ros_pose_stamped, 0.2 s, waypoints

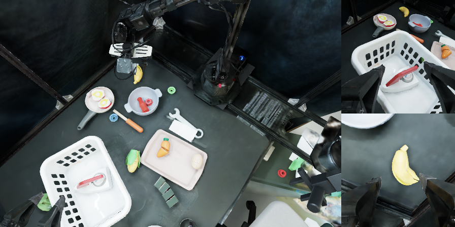R 286 -288 82, -3 4 -100, 83 56 -1, 56. L 105 193 190, 40 -84 -37, -84 -50 23, 59. Camera -120 -12 707, 24 -30 -92, -77 -63 0
right_pose: {position: {x: 0.2864, y: -0.2884, z: 0.0820}, orientation: {x: -0.470, y: -0.882, z: -0.009, w: 0.021}}
right_gripper: {position: 0.0556}
left_pose: {position: {x: 0.1052, y: 0.1933, z: 0.1895}, orientation: {x: 0.749, y: -0.352, z: 0.435, w: 0.355}}
left_gripper: {position: 0.0594}

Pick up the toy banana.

right_pose: {position: {x: 0.2904, y: -0.2857, z: 0.0836}, orientation: {x: -0.434, y: -0.901, z: 0.010, w: 0.006}}
right_gripper: {position: 0.0544}
left_pose: {position: {x: 0.1052, y: 0.1933, z: 0.1896}, orientation: {x: 0.749, y: -0.352, z: 0.435, w: 0.355}}
